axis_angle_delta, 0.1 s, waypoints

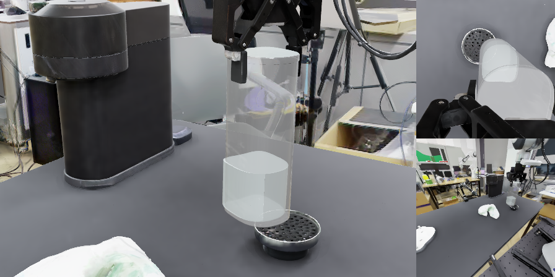R 425 -200 242, -1 3 -100, 33 94 3, 74. Camera 111 330 381, 57 -75 -34, -80 -60 0

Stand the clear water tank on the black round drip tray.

position: -1.0 -1.8 1.1; rotation: -0.86 -0.45 0.22 2.1; gripper: 3.4
